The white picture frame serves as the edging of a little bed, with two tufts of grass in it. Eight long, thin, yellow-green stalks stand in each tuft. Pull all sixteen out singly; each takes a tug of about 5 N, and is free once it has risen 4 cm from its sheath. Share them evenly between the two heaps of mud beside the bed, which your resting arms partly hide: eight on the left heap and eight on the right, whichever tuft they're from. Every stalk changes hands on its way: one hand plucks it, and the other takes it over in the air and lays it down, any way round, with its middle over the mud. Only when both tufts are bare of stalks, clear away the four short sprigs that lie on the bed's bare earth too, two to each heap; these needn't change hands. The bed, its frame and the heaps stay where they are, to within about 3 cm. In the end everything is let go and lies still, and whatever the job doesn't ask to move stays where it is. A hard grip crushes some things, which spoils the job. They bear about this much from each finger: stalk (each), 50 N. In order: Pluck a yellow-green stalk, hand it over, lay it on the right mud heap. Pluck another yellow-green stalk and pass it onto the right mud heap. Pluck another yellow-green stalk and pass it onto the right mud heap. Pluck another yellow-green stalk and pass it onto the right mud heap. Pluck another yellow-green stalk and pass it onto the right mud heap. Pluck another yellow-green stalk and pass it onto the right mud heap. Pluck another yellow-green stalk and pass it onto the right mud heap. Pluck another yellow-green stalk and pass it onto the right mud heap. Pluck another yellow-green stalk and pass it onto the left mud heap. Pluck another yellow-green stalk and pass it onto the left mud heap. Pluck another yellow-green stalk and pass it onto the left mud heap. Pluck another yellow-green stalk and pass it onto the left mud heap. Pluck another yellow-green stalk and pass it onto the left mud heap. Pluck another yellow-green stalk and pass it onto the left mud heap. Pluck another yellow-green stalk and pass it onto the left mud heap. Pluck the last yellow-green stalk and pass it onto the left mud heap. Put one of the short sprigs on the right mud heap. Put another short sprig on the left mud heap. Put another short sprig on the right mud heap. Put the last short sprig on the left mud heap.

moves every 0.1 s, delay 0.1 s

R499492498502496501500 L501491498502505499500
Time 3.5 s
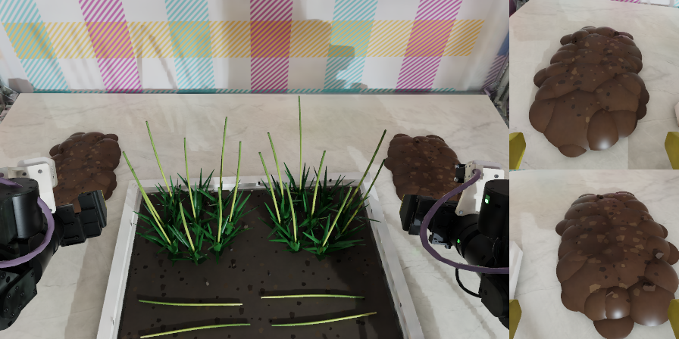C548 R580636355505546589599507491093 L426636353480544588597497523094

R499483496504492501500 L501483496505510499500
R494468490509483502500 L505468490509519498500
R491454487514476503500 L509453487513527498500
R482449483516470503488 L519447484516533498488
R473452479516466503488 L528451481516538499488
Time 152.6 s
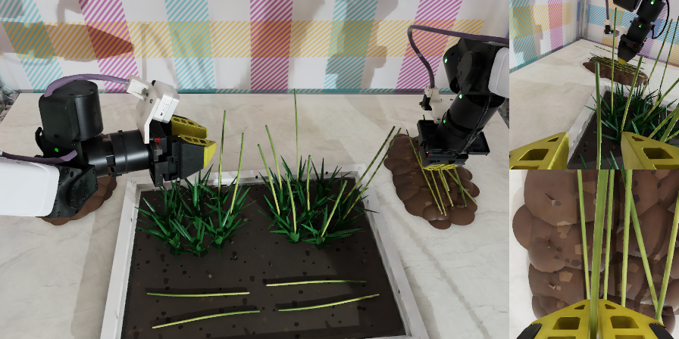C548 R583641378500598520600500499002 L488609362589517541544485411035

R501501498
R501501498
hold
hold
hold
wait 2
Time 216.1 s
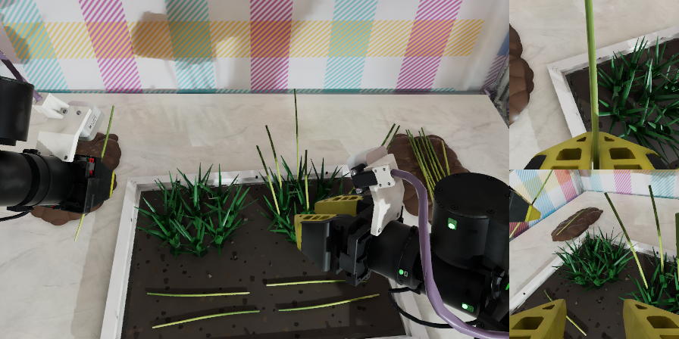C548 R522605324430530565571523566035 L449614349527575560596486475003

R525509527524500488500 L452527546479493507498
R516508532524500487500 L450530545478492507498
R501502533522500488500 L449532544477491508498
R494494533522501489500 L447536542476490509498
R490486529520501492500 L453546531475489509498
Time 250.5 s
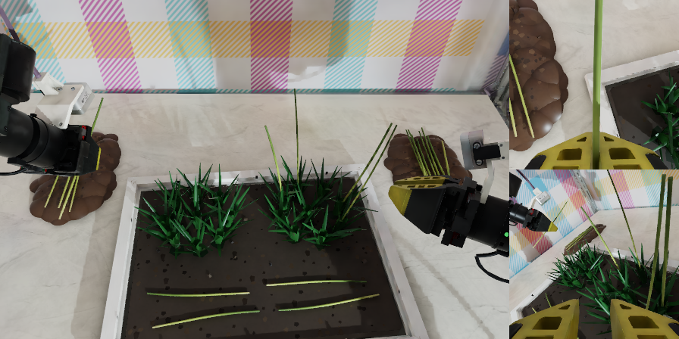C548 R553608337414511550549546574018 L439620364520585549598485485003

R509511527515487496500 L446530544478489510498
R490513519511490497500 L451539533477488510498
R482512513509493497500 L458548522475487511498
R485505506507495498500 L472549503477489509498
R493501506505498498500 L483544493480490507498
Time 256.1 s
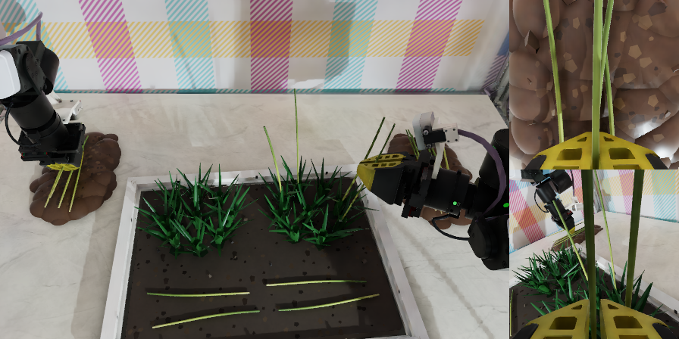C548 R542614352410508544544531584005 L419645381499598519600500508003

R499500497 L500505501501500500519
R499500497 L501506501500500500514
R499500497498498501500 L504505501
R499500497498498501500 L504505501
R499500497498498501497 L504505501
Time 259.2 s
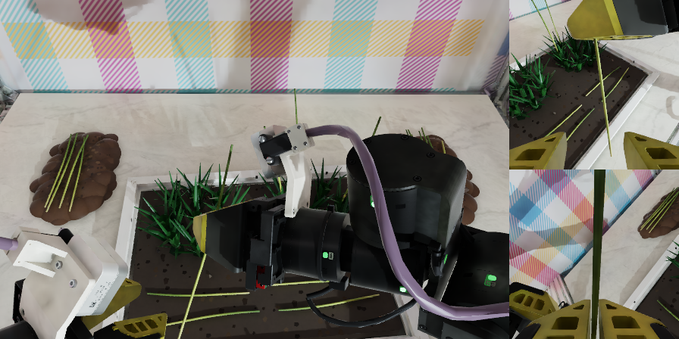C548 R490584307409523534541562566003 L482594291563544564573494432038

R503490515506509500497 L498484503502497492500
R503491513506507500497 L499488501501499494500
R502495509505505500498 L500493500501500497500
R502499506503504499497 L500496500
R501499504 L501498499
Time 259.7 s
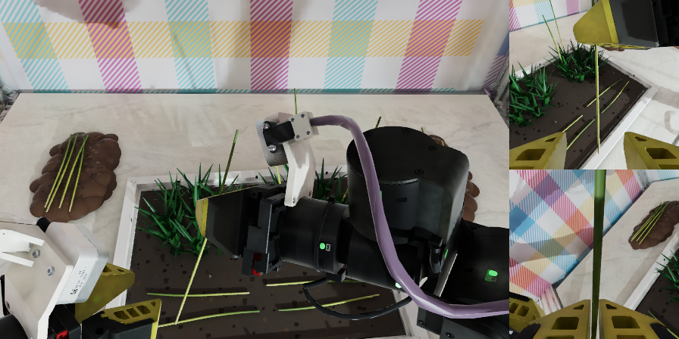C548 R491582310412522541546560566003 L482590292565538566574490434038

hold
hold
R499498499
R499498499
R499498499
R500498499
R500498499
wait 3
L509504508
L517510517
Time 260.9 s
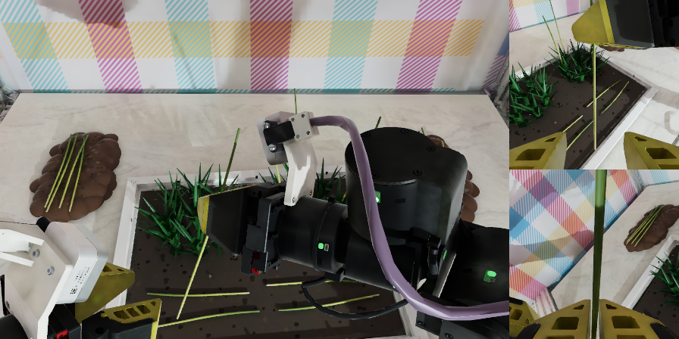C548 R491582311413522543547558566003 L482590292565538566574489434038

L525515524
L531522525
L531523520500504502500
L528519517501505500500
L523513513502505499500
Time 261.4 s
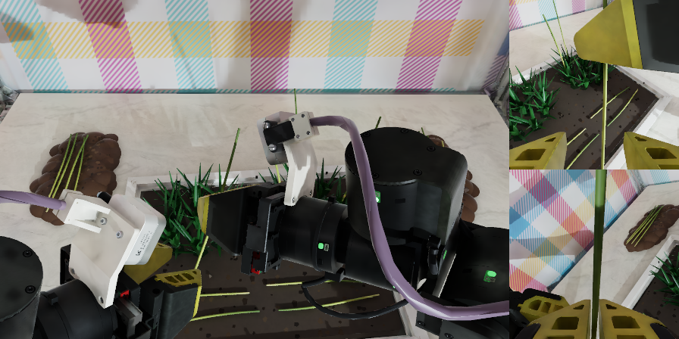C548 R491582311413522543547558566003 L490595302562540568576490436038

L518513512502504499500
L512508506502503499500
L507508503
L503509500
L501512499
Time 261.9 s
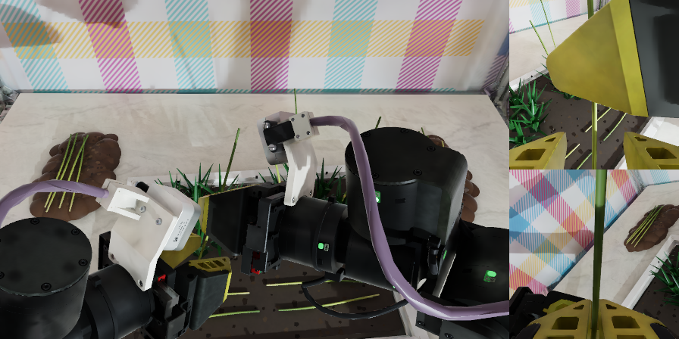C548 R491582311413522543547558566003 L495596306564538567575489435038

L500513499499502503500
L500514499499502503500
L500512499499501503500
L500508500
L500504500
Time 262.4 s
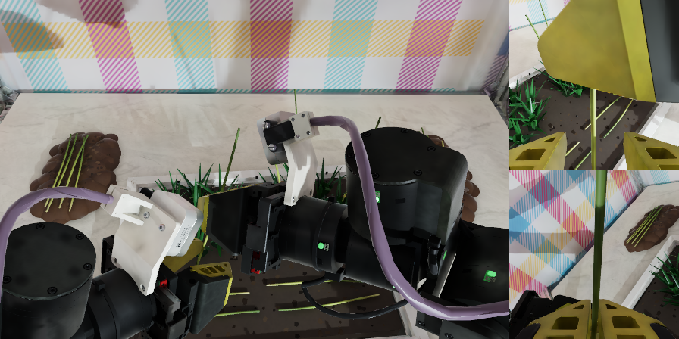C548 R491582311413522543547558566003 L495598305564539566574490434038

hold
hold
L500500500500500500491
L500500500500500500491
L500500500500500500482
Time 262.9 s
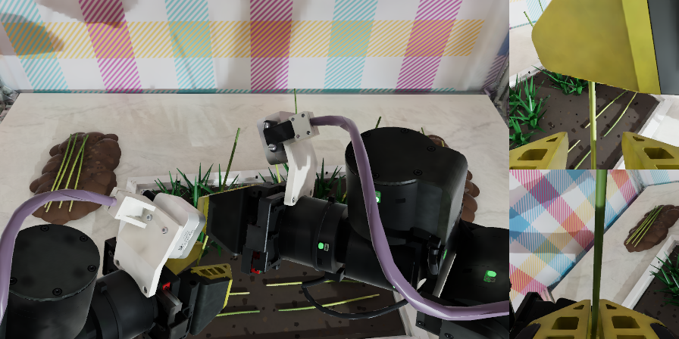C548 R491582311413522543547558566003 L495599305564539566574491434031

L500500500500500500482
L500500500500500500484
L500500500500500500489
L500500500500500500494
hold
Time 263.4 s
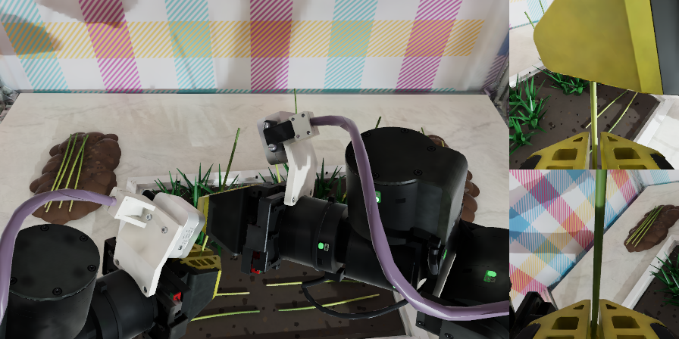C548 R491582311413522543547558566003 L495599306564539566575491434005

hold
hold
hold
L501500499500501500496
hold
hold
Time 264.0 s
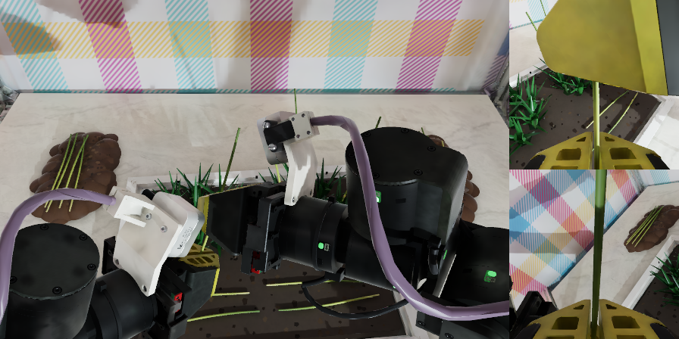C548 R491582311413522543547558566003 L495599306564539566575491434003

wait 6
R500500500500500500517
R500500500500500500517
R500500500500500500512
L498500502
L498500502
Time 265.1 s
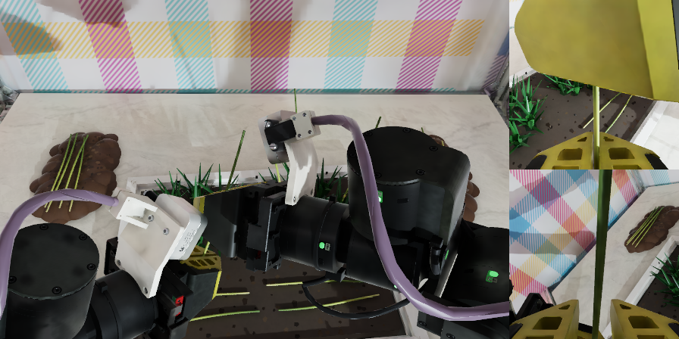C548 R491582311413522543547558566018 L496599305565539565573491432002

L498500502
R510501499501502499517 L485501510497495501499
R522501497503505498517 L471502517493493503499
R540510508504510495509 L453509532487489506499
R554528520505514490500 L441515540482488508499
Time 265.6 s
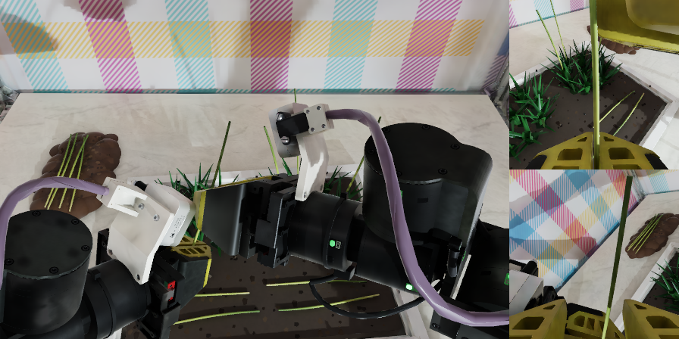C548 R495575309412515546545558568035 L488601312558544569579489440002

R561550534503517485500 L440517544479489509499
R563563540502519482500 L446521543477491509499
R561563538501517482500 L451525541476494508499
R560557534502515483500 L451526540476494508499
R559551532504513485500 L449524541476493507499
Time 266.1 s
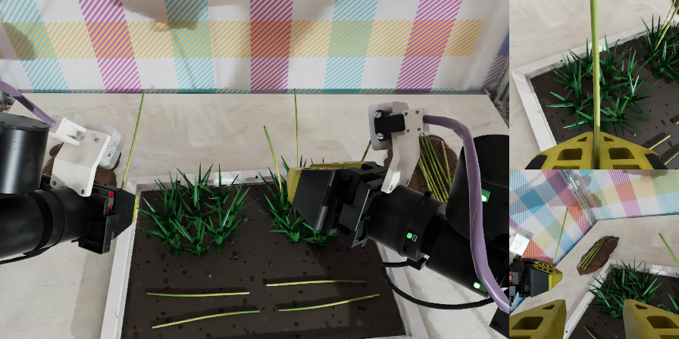C548 R521587326431519570569547555035 L460612336534568565593486466002

R557547530505512486500 L449519543478493507499
R555543530506511487500 L448519545478492507499
R552539531507511488500 L447523544477491508499
R539536537506510488500 L446525542476489508499
R526535541505510489500 L444528540475488509499
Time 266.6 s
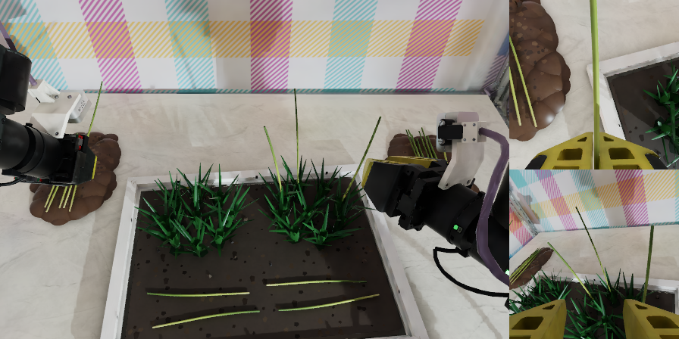C548 R543597340451520585585534541035 L440620358519584551598488484002

R510525535505507491500 L447537532473486510499
R504515530506508492500 L452546523472485510499
R504503519506506494500 L468547504474487509499
R504499513505505496500 L480543490477488507499
R504500507503503497500 L489525482483491505499
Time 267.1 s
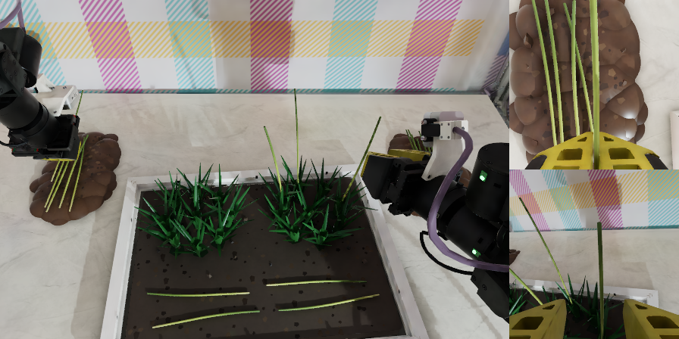C548 R547605352459520589590526535035 L423636376504595532600496500002

R503506505500502497500 L493510485489493503499
R502510503498502497500 L495501489492495502499
R502511503498502497500 L496500490493495501499
R502511502498501497500 L497500490493496501499
R501508501 L497502489493496501499
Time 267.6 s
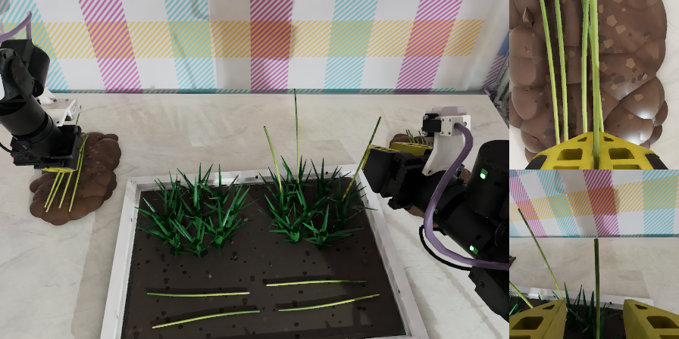C548 R547604353462519590591523534035 L421639375500596526600498505002

R501504500 L498503489493497501499
R501503500 L499505489494498501499
R501502500 L500505491495499500499
R501502500 L500503494497499500499
L500501497
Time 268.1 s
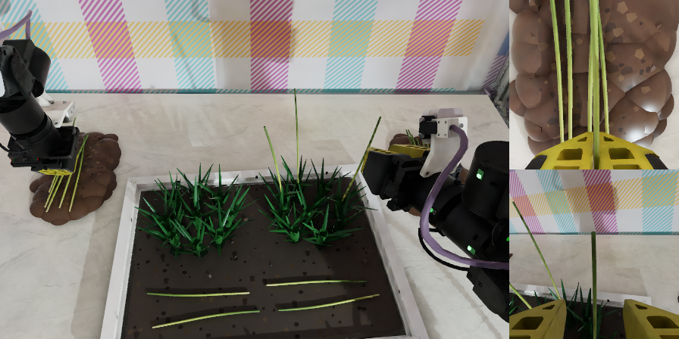C548 R547605353462520590591522534035 L420640372499598521600500508002

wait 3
R499502499
R499502499
hold
hold
R498502505
R496503510
R493503515 L500503501
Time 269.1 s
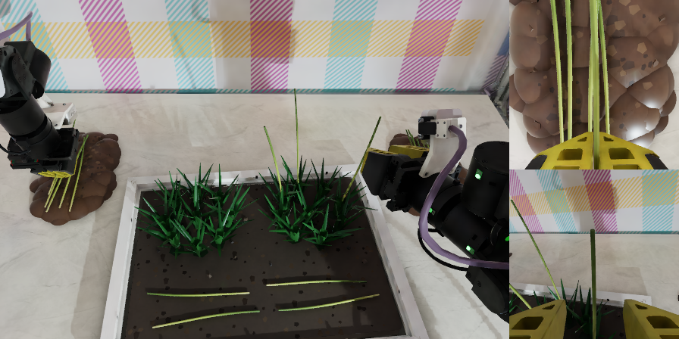C548 R547608354462522590592522533035 L420640372499598520600500508002

R492496519 L500507501
R491490521504500501500 L500512500
R491489521505500501500 L500516500
R492490517504500500500 L500519500
R493492514504501500500 L501521499
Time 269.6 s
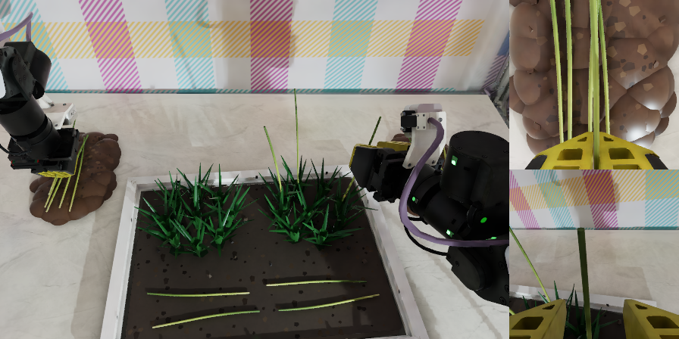C548 R544610360462523589591522534035 L420641372499598520600500508002

R495491509504501500500 L500517499
R497491506504501500500 L500513500
R499491504503501500500 L500509500
R499491504 L500509500
R499492504 L500509499
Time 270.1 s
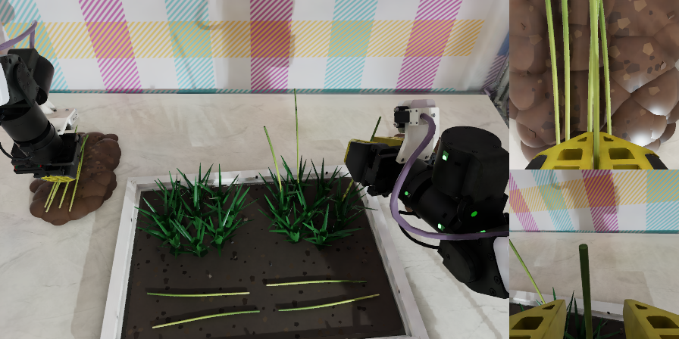C548 R543610362462522590592522534035 L420643372499598520600500508002

R499492504 L500509499
R499494503 L501508499
R499497501 L500505500
L500502500
hold
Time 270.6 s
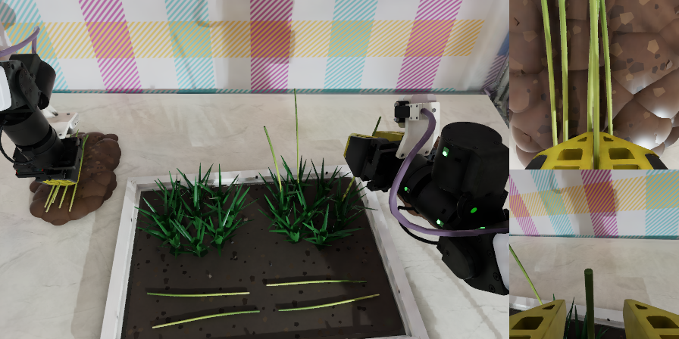C548 R543608363462520590592521534035 L420645372499598520600500508002

hold
R500500500500499500491
R500500500500499500491
R499500500500499500482
R500500500500500500482
R500500500500500500486
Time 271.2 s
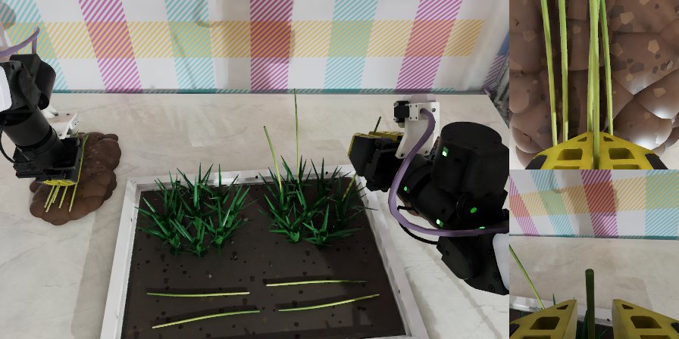C548 R543607363462520590592521533011 L420645372499598520600500508002

R500500500500499500494
hold
hold
hold
hold
R499500499500500501490 L500501500500500500519
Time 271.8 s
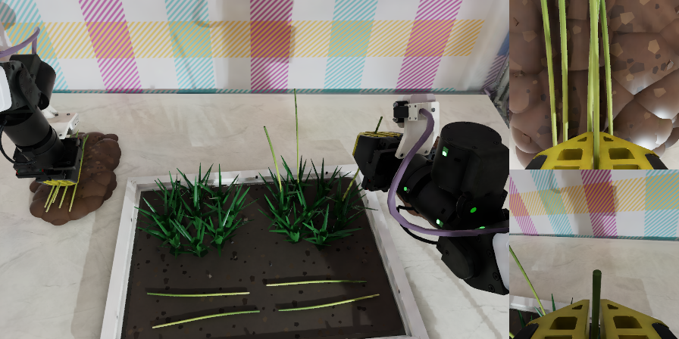C548 R543608363463520591592520534005 L420645372499598520600500508002

L500501500500500500519
L499501500500500500514
L494501500
L494501500
L494501500
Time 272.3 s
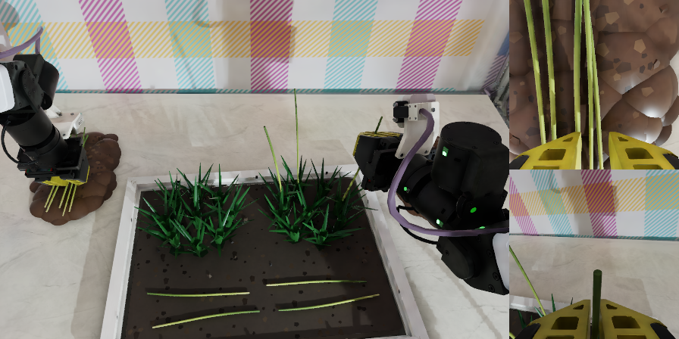C548 R543608363463520591592520534003 L422645372501598520600498507018

R501481502506501503497 L495487499503501500500
R502462505513502505497 L495473498506504499500
R505440507516502506497 L504451487512509496500
R508419510518502506497 L513430477518513493500
R510399511518502506497 L529421462523516491522
R513381510519501506497 L541420458528518489522
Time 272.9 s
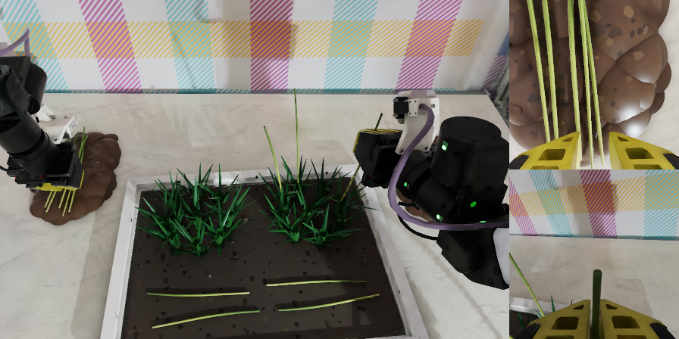C548 R544605365463523590592521533003 L424636363506596527600494499029

R501379495519498508497 L550432452528518489511
R487402477512493507497 L556444451526519489500
R468466458495488504497 L558449451525519489500
R455511453483484502498 L556449450525519489500
R447527448479481502498 L555447449526518488500
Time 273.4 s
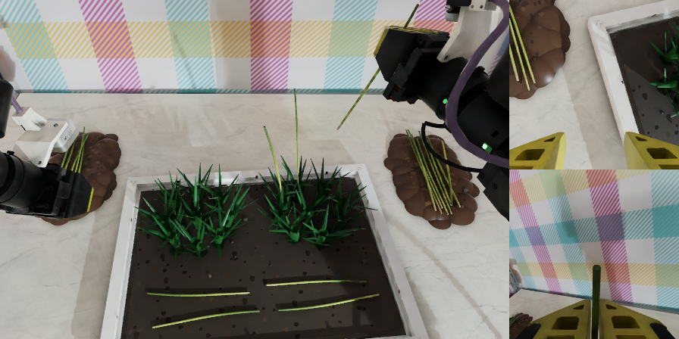C548 R540565361457496590587524543003 L441621340522585547597487479039

R448528443480481503498 L555448447525517487500
R446530437481481504498 L554449445524515487500
R445537434481480504498 L552451444523514487500
R445541435480481503498 L549453443522512487500
R448541437481482503498 L544454444521509487500
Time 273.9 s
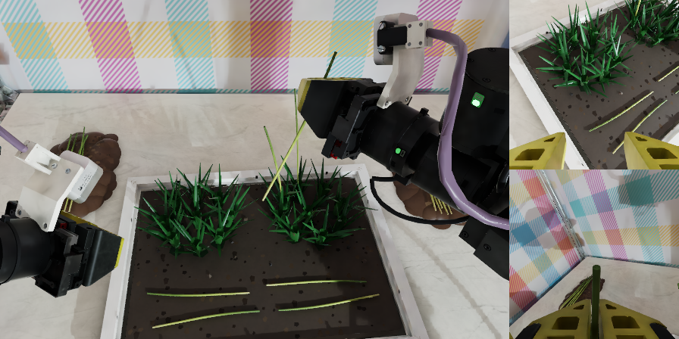C548 R511570334428506569564541564003 L467605312549563559583486446039

R453537441482485503498 L537456450519505487500
R457533446484487503498 L531458457518501487500
R468526460488491503498 L518462473516496487500
R476523473491495502498 L510466486513492488500
R489520488494499500498 L498470503509488489500
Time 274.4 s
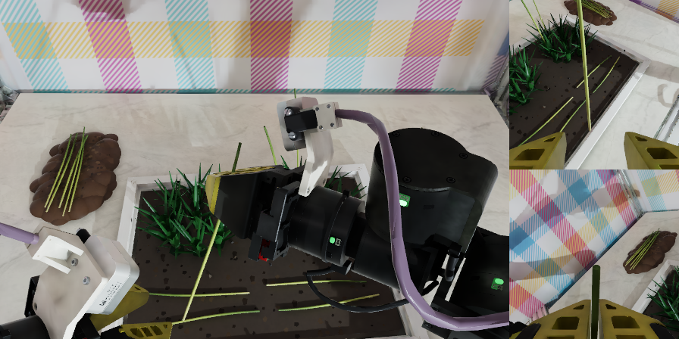C548 R492578312413511548545556569003 L484597289567549556567491426039

R498514497497502499498 L494472509507488489500
R504511501499503498498 L493476510504491490500
R505512502500503497498 L495479507503494491500
R505513502500503497498 L496481505502496492500
R505513502500503496498 L497481503502497492500
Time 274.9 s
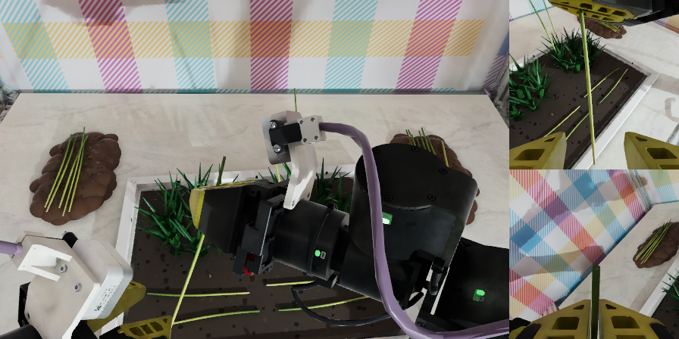C548 R490579310412511546543559568003 L483594290564543563572493431039

R504511501500503497498 L497483503502497493500
R503506500 L498486501501498494500
R502504499 L499489501501499496500
L500491500
L500493499
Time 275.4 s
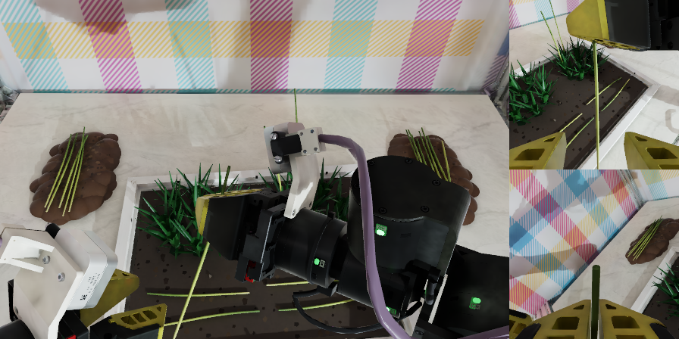C548 R491582311414513549546559566003 L482591291564539566574490434039

L501495499
L501496499
L501498499
hold
hold
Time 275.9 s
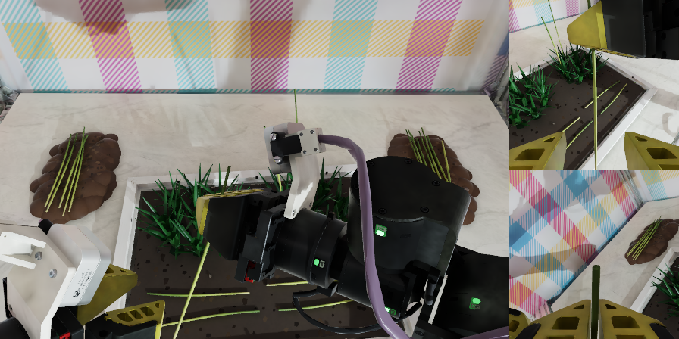C548 R491582311414513549547559566003 L482590291565538566574489434039

hold
hold
hold
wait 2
L509505509
L518510518499500500500
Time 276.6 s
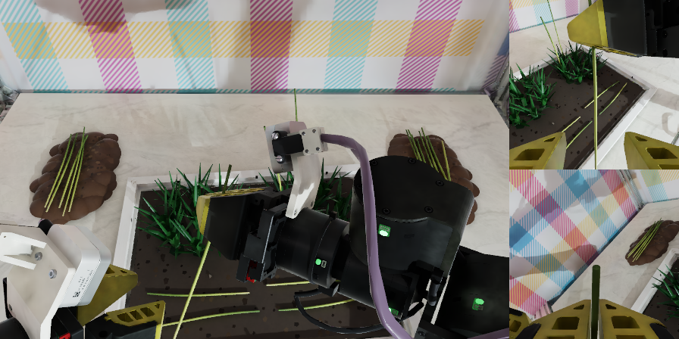C548 R491582311414513549546558567003 L483589291565537566574489434039

L526516524499500499500
L530521524
L530523519500505500500
L527521516500506500500
L522516513500505500500
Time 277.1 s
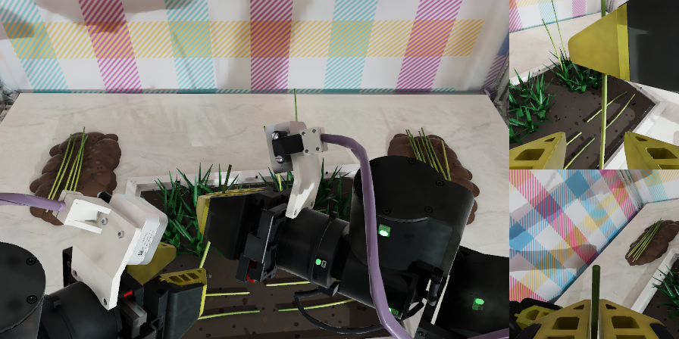C548 R491582311414513549546558567003 L492594302562538569577488438039

L518515510501505500500
L511513505501504500500
L506511502501504501500
L502513500500503502500
L500515499499503503500
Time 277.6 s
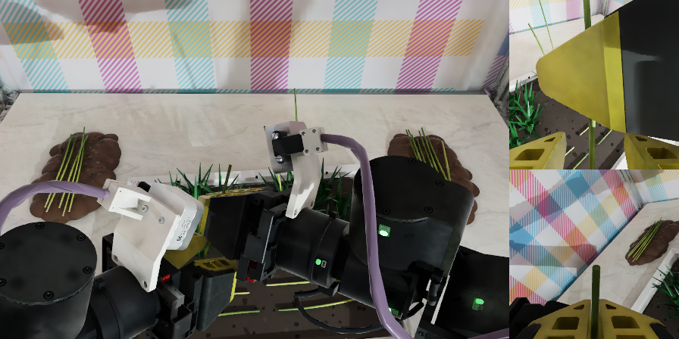C548 R491582311414513549546558567003 L496594305564536568576486436039

L500516499499503504500
L499517499499503504500
L499515499499502504500
L500510499
L501504499
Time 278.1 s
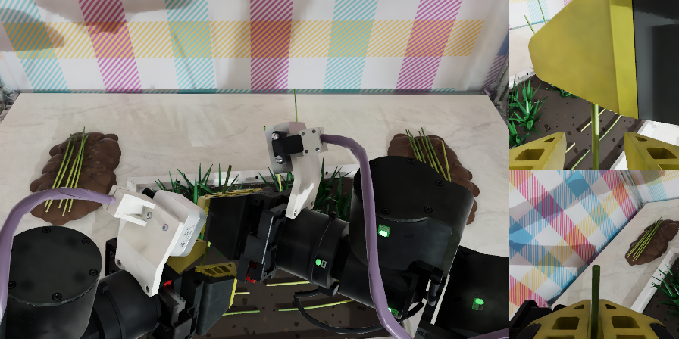C548 R491582311414513549546558567003 L496598305564539566575488435039

hold
hold
hold
L499500500500500499491
L499500500500500499491
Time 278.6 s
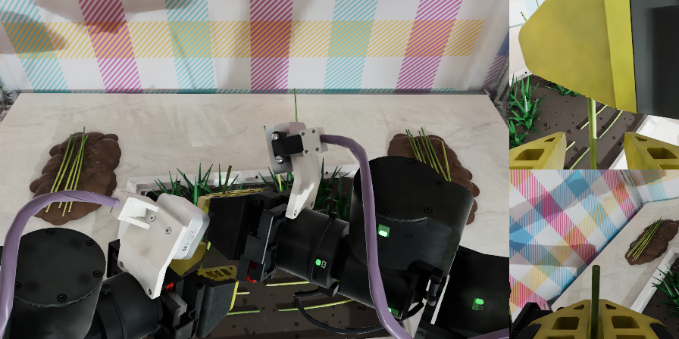C548 R491582311414513549546558567003 L496598305564539566574488434037

L499500501500500500482
L500498501500500499482
L500497501500500499483
L500497500500500499488
L500497500500500499494
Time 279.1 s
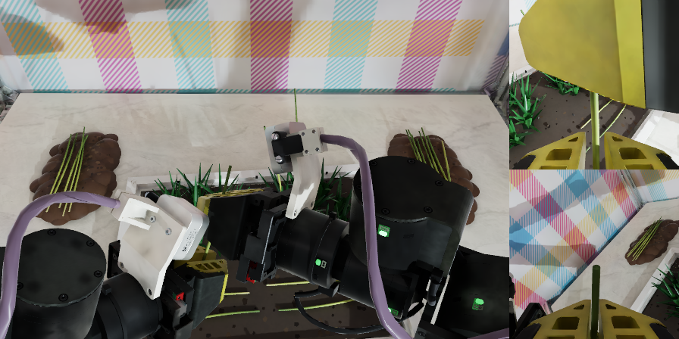C548 R491582311414513549546558567003 L496599305564539566574488434009

L500497500
L500498500
L500497500
L500498500
L500498500500500500496
L500498500
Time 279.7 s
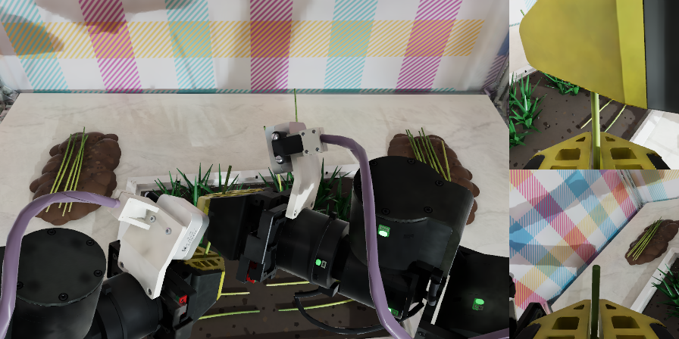C548 R491582311414513549547558567003 L496599305564539566574488434003

L500498500
L500498500
L500498500
L500498500
L500498500
L500498500
L500498500
L500498500
L500498500
L500498500
L500498500
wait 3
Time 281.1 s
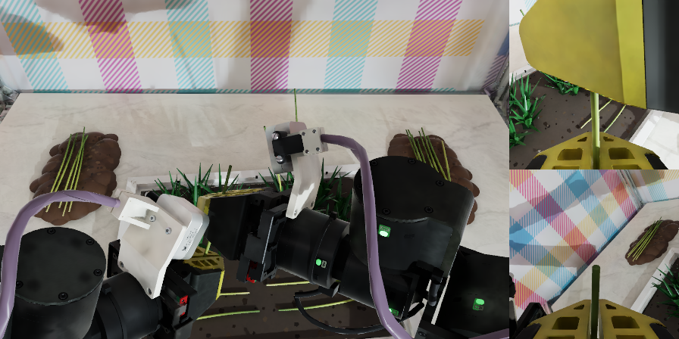C548 R491582311414513549546558567003 L496599305564540565574488434002

R500500501500500499517
R500501501500500499517
R500501501500500499512
L500502499
L500503499
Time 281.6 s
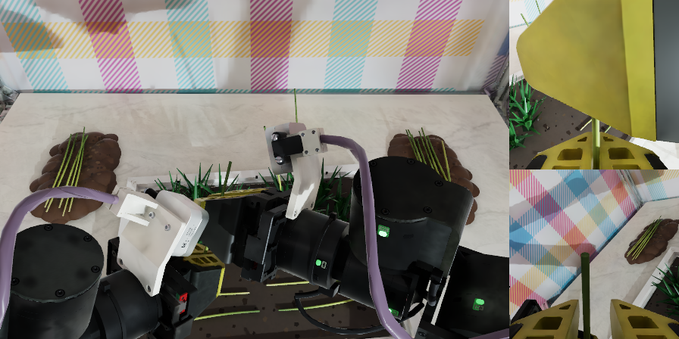C548 R491582311414514549547558566018 L497598305565539566574488434002

L500503499
R505498499502502498518 L488504507497497502499
R511498497503503496518 L476505515494495503499
R518503504506507492509 L459511531489492506499
R523508511509510489500 L450516541485491507499
R525521525511513485500 L449524545481492509499
